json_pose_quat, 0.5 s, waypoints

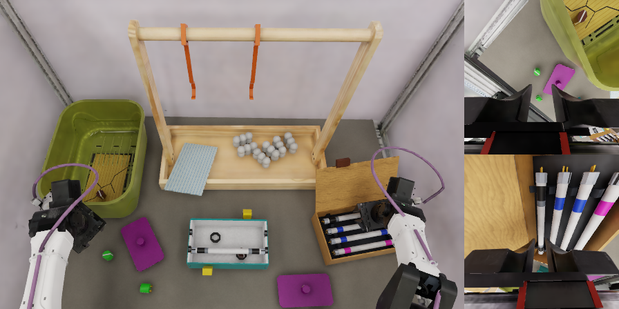R 357 -400 80, 36 -11 -93, -93 -18 -34, 25. L 266 379 154, 24 27 -93, 81 -59 4, 46. Camera 4 -2 1050, 50 0 -86, 1 -100 1
{"right": {"position": [0.357, -0.400, 0.080], "rotation": [0.077, -0.747, 0.638, -0.174], "gripper": 0.025}, "left": {"position": [0.266, 0.379, 0.154], "rotation": [0.068, -0.874, -0.450, -0.172], "gripper": 0.046}}

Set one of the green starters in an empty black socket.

{"right": {"rotation": [0.075, -0.748, 0.637, -0.171]}, "left": {"position": [0.250, 0.380, 0.098], "rotation": [0.095, -0.835, -0.513, -0.171]}}
